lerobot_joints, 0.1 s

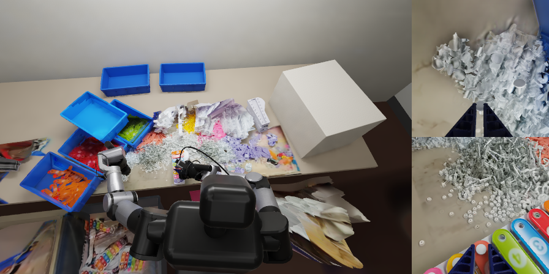R joints -62 -12 80 -63 -60 11 -94, 384 226 49, 27 82 -51, 95 -31 0, 16. L joints -27 47 12 -56 38 86 -22, 360 534 34, 3 8 -100, 72 69 7, 10. Camera -49 38 1284, 48 0 -88, 4 -100 2
{"right_j1.pos": -61.8, "right_j2.pos": -12.1, "right_j3.pos": 80.4, "right_j4.pos": -63.2, "right_j5.pos": -59.6, "right_j6.pos": 10.6, "right_j7.pos": -94.4, "right_grip.pos": 15, "left_j1.pos": -27.4, "left_j2.pos": 46.6, "left_j3.pos": 12.5, "left_j4.pos": -56.2, "left_j5.pos": 38.0, "left_j6.pos": 86.0, "left_j7.pos": -22.2, "left_grip.pos": 9}

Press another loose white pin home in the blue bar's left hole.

{"right_j1.pos": -61.2, "right_j2.pos": -12.9, "right_j3.pos": 78.5, "right_j4.pos": -65.3, "right_j5.pos": -57.9, "right_j6.pos": 12.2, "right_j7.pos": -93.6, "right_grip.pos": 2, "left_j1.pos": -25.0, "left_j2.pos": 47.1, "left_j3.pos": 13.3, "left_j4.pos": -63.4, "left_j5.pos": 38.6, "left_j6.pos": 89.2, "left_j7.pos": -23.9, "left_grip.pos": 0}
